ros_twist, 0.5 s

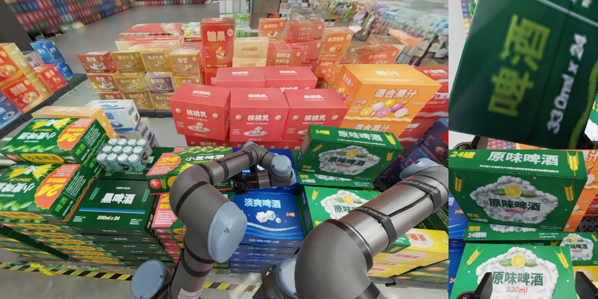R 224 -685 1328, 65 -6 -76, -9 -100 0, 87. L 360 -10 1144, 3 97 -23, -10 -23 -97, 88. Camera -120 -32 1865, 71 2 -71, -1 -100 -3

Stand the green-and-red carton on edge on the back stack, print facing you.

right_twist: {linear: {x: 0.000, y: 0.000, z: 0.000}, angular: {x: 0.00, y: 0.00, z: 0.00}}
right_gripper: {position: 0.087}
left_twist: {linear: {x: 0.051, y: 0.000, z: 0.044}, angular: {x: -0.07, y: 0.18, z: -0.22}}
left_gripper: {position: 0.087}
